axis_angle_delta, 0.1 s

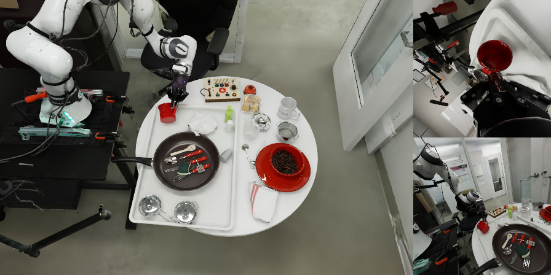R 426 105 107, -25 -77 -59, 74 24 -63, 13. Camera 593 -792 1284, 0 52 -85, 100 0 0

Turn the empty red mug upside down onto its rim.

position: 1.4 -0.7 -0.2; rotation: -0.97 -0.09 0.21 7.3; gripper: 0.0
